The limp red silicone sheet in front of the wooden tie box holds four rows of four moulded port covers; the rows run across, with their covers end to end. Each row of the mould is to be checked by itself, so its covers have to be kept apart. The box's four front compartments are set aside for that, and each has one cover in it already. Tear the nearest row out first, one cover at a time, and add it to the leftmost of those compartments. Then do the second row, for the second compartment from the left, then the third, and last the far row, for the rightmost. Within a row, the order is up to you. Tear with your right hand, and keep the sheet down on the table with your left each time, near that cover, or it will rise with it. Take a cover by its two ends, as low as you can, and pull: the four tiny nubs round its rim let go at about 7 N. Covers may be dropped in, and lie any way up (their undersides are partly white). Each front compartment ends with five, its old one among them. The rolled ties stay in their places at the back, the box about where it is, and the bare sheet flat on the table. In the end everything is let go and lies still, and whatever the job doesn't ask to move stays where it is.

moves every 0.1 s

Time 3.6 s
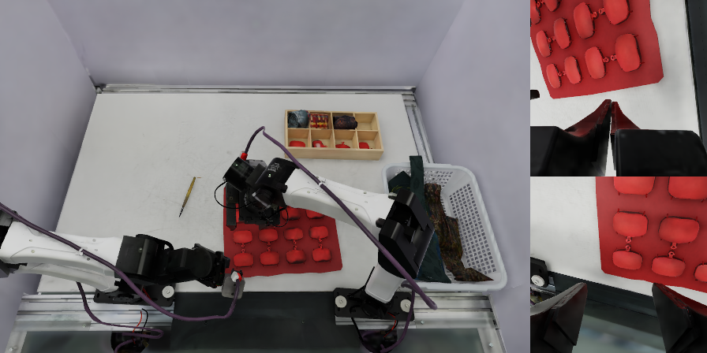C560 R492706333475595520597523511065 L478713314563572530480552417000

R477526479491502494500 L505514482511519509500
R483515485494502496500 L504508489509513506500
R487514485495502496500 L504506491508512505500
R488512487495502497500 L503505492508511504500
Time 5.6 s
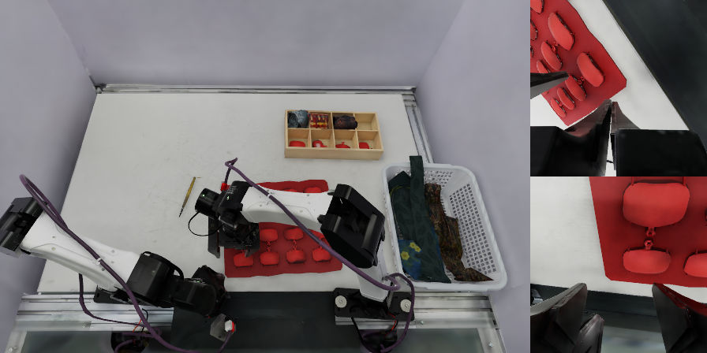C560 R483725321490599505599510506065 L478722303557579520442557442000

R498496497 L502499501
R501499497 L502499501
R503501498
R503501499
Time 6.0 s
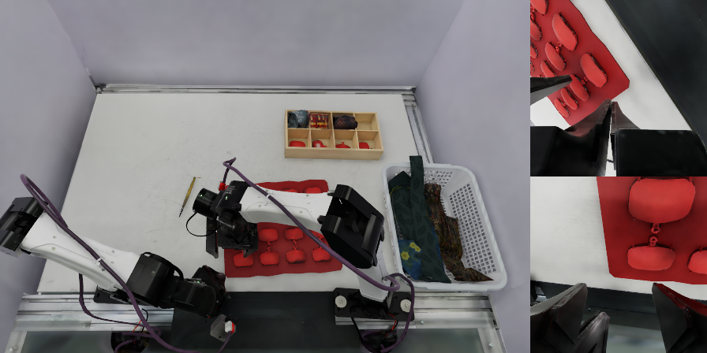C560 R482724320490599505599510505065 L478722304559578521442559443000

hold
hold
hold
hold
R501501502 L505502503499499500500
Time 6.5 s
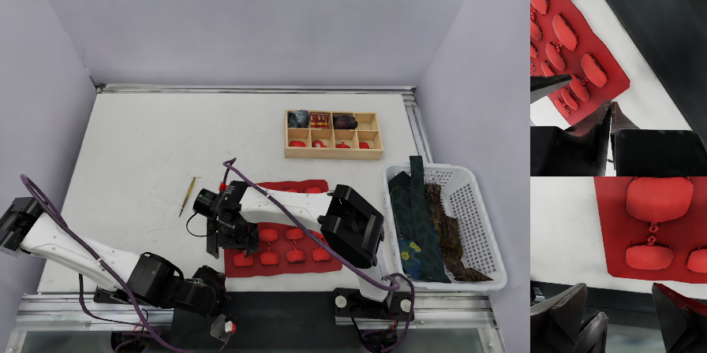C560 R482724320490599504599510505065 L478722304559578521442559443000

R502502502 L510504507
R505503504 L518507512499498500500
R507504505 L525509515
R511506507500499499500 L526511511498499499500
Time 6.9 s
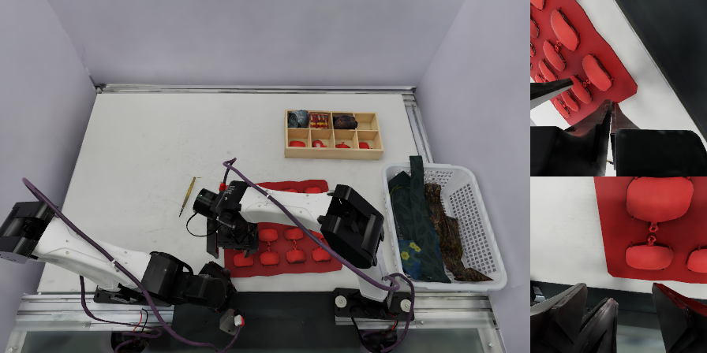C560 R482724320490599504599510505065 L481726308555580525442558442000

R513507508 L526510506497501497500
R514508509 L521509500497502496500
R512508509500498499500 L518508498496502494500
R509507507 L511510498497502496500
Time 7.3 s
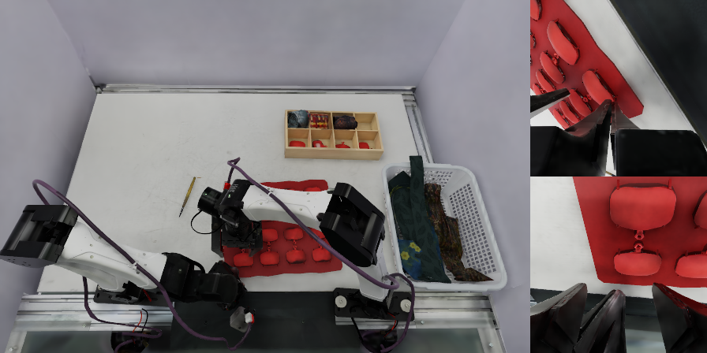C560 R485726322492600503600507505065 L486730309555580525442558443000

R508506505 L506512498497501497500
R508507504500498500500 L505510498497501498500
R508507504500498499500 L505509498497500497500
R506507504 L503508498497500498500
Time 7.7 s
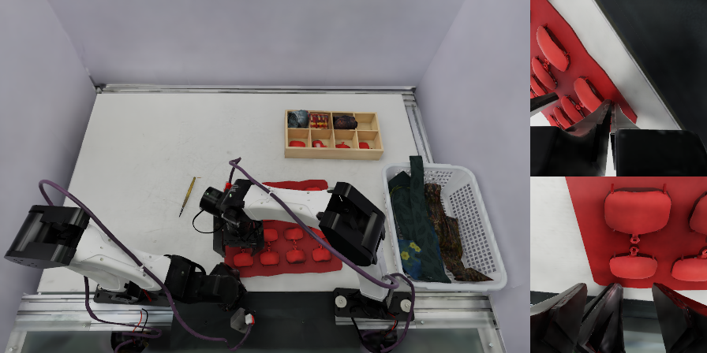C560 R486727322493600503600507506065 L486734309556579525442558443000

R506508504500498499500 L499509498497500498500
R506509503 L495508498497500498500
R506510503499499498500 L490509497497500500500
R506510503 L488509497497500502500
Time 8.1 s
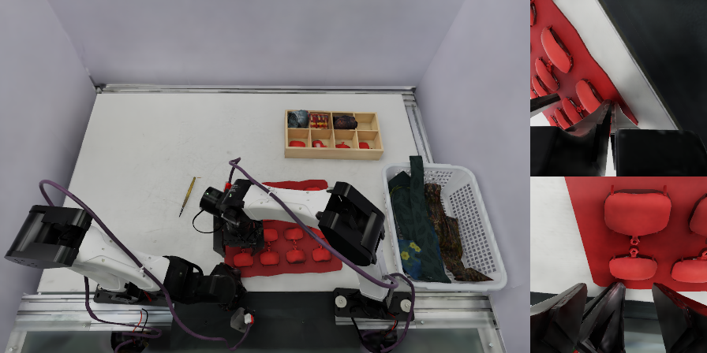C560 R486728322493600503600506506065 L487734310560576525445561443000

R507510502 L486511497497501504500
R506509502500499498500 L483513498497500505500
R506508502 L482513498497500505500
R506510502 L480515497497500506500
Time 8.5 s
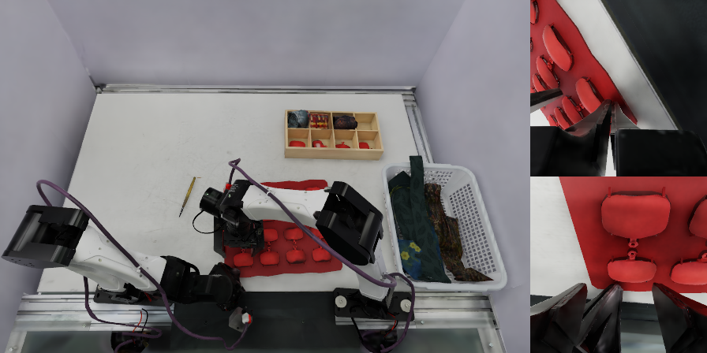C560 R487729322494600502600505506065 L486734310562575525447563443000

R507510502499499498500 L478516497497500507500
R506510502 L479516497497500507500
R506509502 L480516497497500508500
R506507502 L481516497497500509500
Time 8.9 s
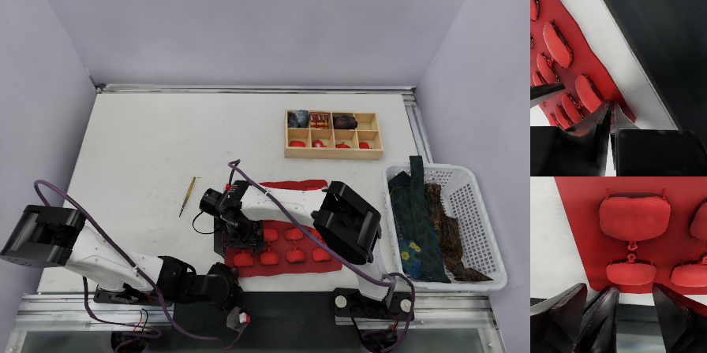C560 R487730322495600502600505506065 L486734310563574525448564443000

R506506503 L481516497497500509500
R506505503 L481516497497500509500
R505505502 L481516497497500509500
R503503501 L482516497497500509500
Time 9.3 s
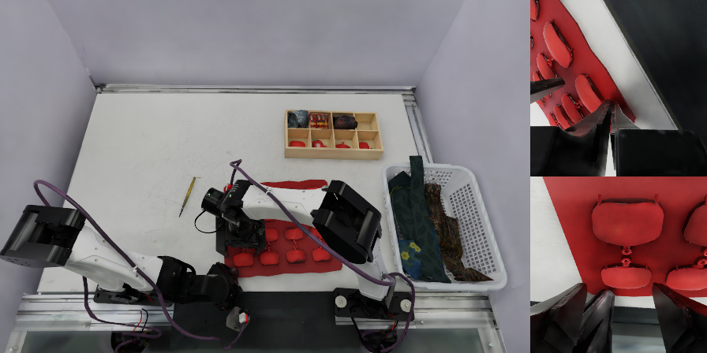C560 R488731323496600501600504506065 L486734310563573525448564443000

L483515497497500509500
L483515497497500509500
L483515497497500509500
R502504500500500498500 L483515497497500509500
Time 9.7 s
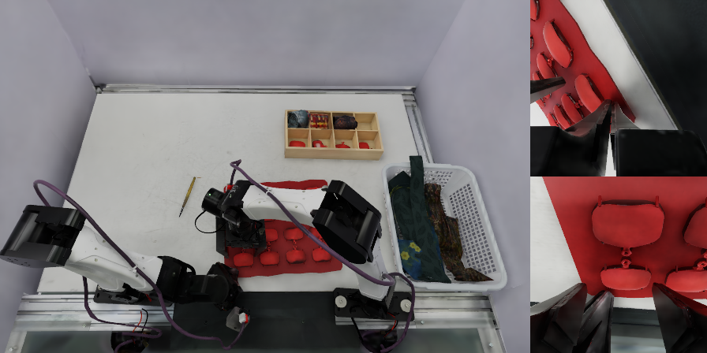C560 R488731323496600501600504507065 L485734310563573525448564443000

R503508501499500497500 L483515497497500509500
R503508501499500497500 L483515497497500509500
R503508501499500497500 L483515497497500509500
R502507501500500497500 L483515497497500509500
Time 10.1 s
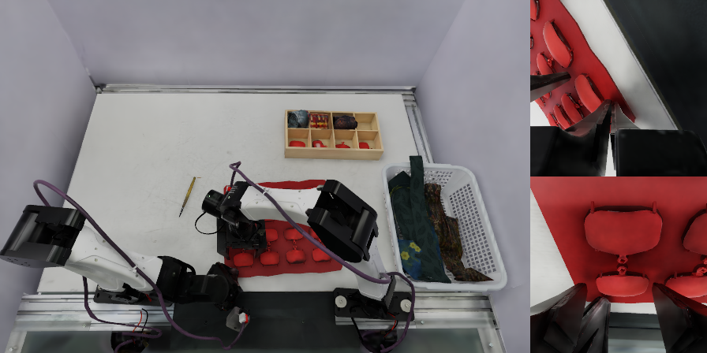C560 R489734323499600500600501507065 L485734310563573525448564443000

R502506501 L483515497497500509500
R502507500499500497500 L483515497497500509500
R502507500499500497500 L483515497497500509500
R502507500499500497500 L483515497497500509500
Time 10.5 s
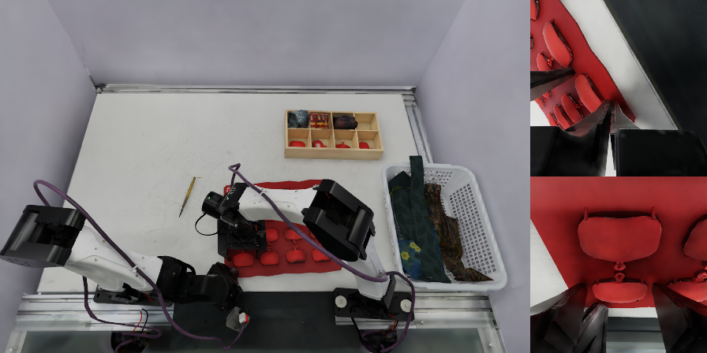C560 R490736322501600499600500507065 L485734310563573525448564443000

R502505501 L483515497497500509500
R501504501 L483515497497500509500
R501504501 L483515497497500509500
R502504501 L483515497497500509500
R501505501 L483515497497500509500
R501504501 L483515497497500509500
R501504501 L483515497497500509500
R502504500 L483515497497500509500
R501504501 L483515497497500508500
R501504501501500498495 L483515497497500509500
R501504501501500498495 L483515497497500509500
R501504501500500498488 L483515497497500509500
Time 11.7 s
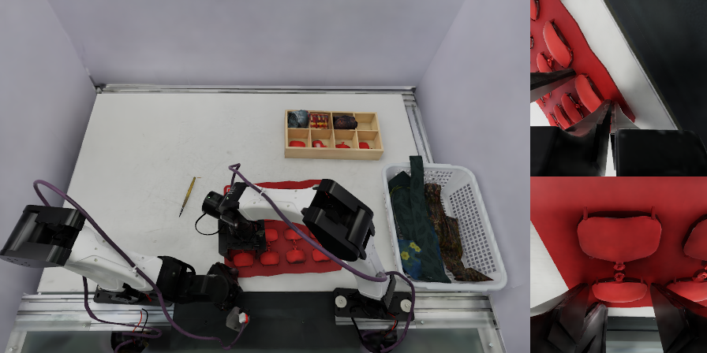C560 R490736322501600498600500507059 L485734310563573525448564443000

R501504501501500498491 L483515497497500509500
R501503501501500498483 L483515497497500509500
R501502501501501498488 L483515497497500509500
R501501502501501498488 L483515497497500509500
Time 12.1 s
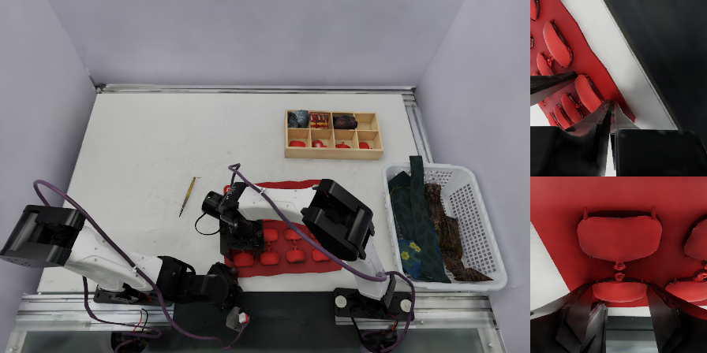C560 R490736322501600498600499507053 L485734310563573525448564443000

R501500502501501498488 L483515497497500509500
R500494502501501499488 L483515497497500509500
R500488502 L483515497497500509500
R499471502 L483515497497500509500
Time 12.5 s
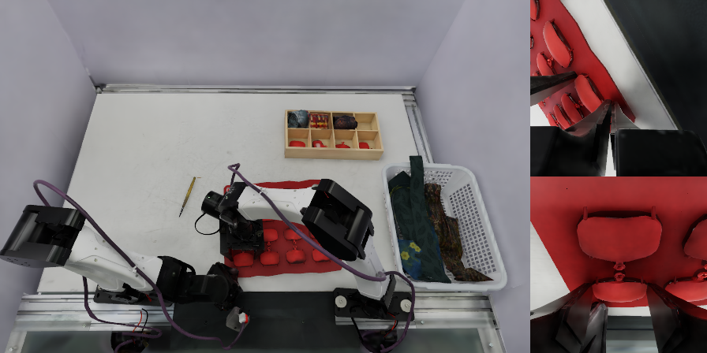C560 R490736322501600497600499507053 L485734310563573525449564443000

R499454502 L483515497497500509500
R499446502 L483515497497500509500
R499440501 L483516495497501509500
R497448499501501503490 L483517494496501509500
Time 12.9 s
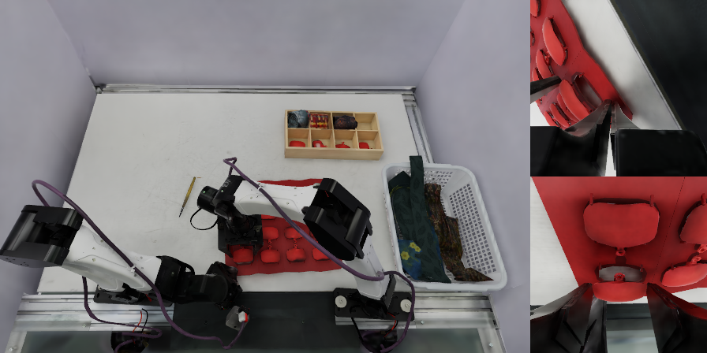C560 R490730323505600498600495507053 L485734311563573526450565443000

R500459497501501504490 L485516494496501509500
R503472496 L488513494496501507500
R503478496 L488513494496501507500
R501479497 L488513494496501507500
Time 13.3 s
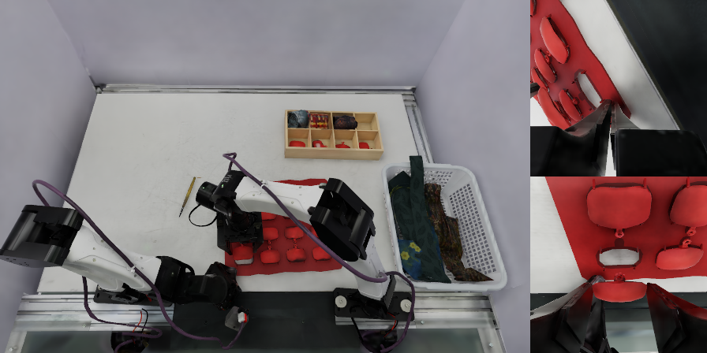C560 R490725323505600498600495507053 L484734311562573526449564443000

R500479498501501503490 L488513494496501507500
R499481499501501503490 L488513494496501507500
R498486499 L488513494496501507500
R497493500 L488513494496501507500
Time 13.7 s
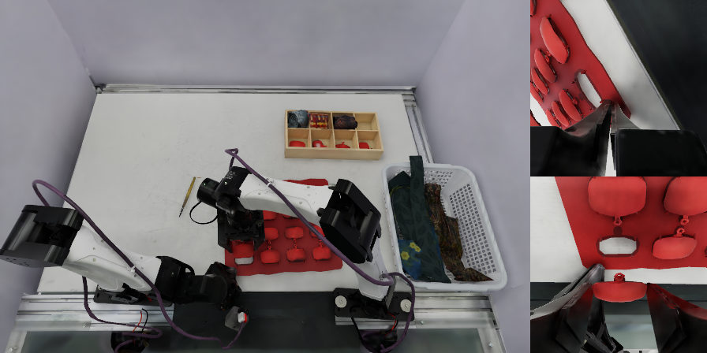C560 R490720323503600499600497507053 L484734311562573526449564443000

R498499500 L488513495496501507500
R498501500 L488513495496501507500
R498502500 L488513494496501507500
R499502500 L488513494496501507500
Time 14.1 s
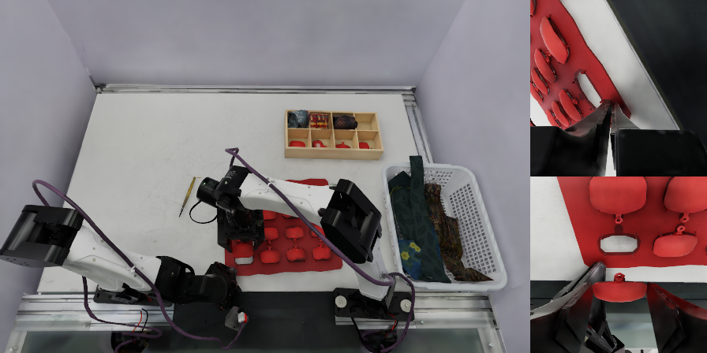C560 R490720323502600499600498506053 L484734311562573526449564443000

R499502500 L488513494496501507500
R499502500 L488513494496501507500
R499502500 L488513494496501507500
R499502500 L488513494496501507500
R499502500 L488513494496501507500
R499502500 L488513494496501507500
R499502500 L488513494496501507500
R499502500 L488513494496501507500
L488513494496501507500
L488513494496501507500
L488513494496501507500
L488513494496501507500
R502500505 L488513495496501507500
R505499511502500500490 L488513495496501507500
R511495524504501500490 L488513494496501507500
R515492535506501500490 L488513494496501507500
R518490540508500500490 L488513494496501507500
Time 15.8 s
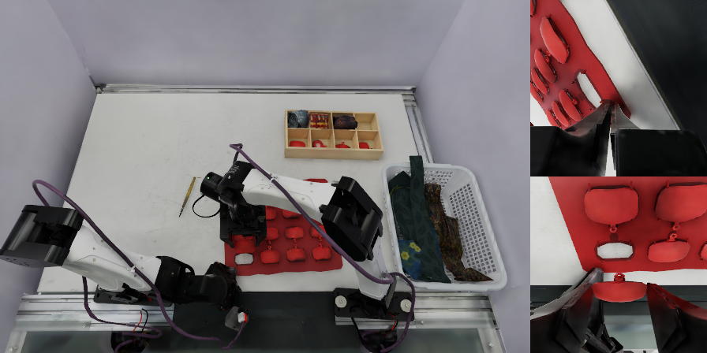C560 R492719328502600500600498504053 L484734311562573526449564443000

R519487544510499501490 L488513495496501507500
R519484543511498501490 L488513494496501507500
R520482546511498501490 L488513494496501507500
R521479549512498502490 L488513494496501507500
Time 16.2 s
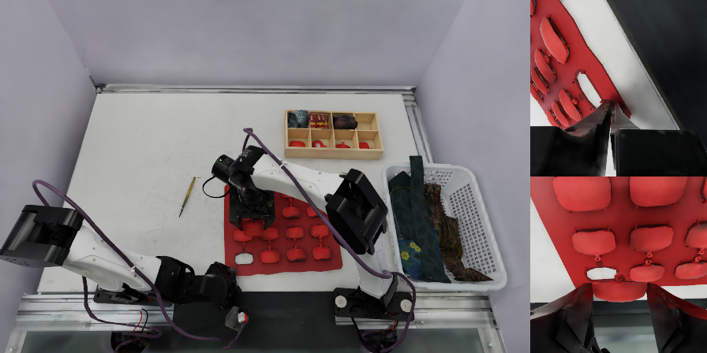C560 R497718339503600505600497501053 L484734311562573526449564443000

R522479551513498502490 L488513494496501507500
R522481549513498502490 L488513494496501507500
R521482549513497501490 L488513494496501507500
R520482550513497501490 L488513494496501507500
